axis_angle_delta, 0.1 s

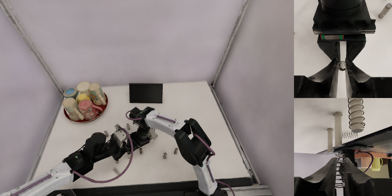R 224 48 85, -29 38 -88, -82 -58 2, 14. L 220 56 137, 49 -71 -50, -82 -57 0, 14. Camera -105 -46 859, 66 -1 -75, -5 -100 -3

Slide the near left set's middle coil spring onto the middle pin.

right position: 0.0 0.1 -0.9; rotation: 0.94 -0.35 0.01 0.7; gripper: 0.0
left position: -0.1 0.5 -1.7; rotation: 0.75 0.60 0.28 2.0; gripper: 1.3
